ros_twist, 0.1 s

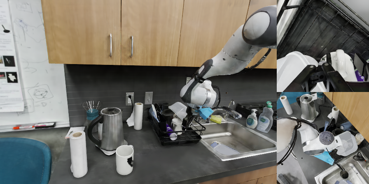R 541 -222 107, 20 4 -98, -21 98 0, 46. Camera 65 506 549, 79 -55 -25, -56 -82 4

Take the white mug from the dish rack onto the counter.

twist: {linear: {x: 0.009, y: 0.003, z: -0.028}, angular: {x: 0.02, y: 0.02, z: 0.02}}
gripper: {position: 0.037}
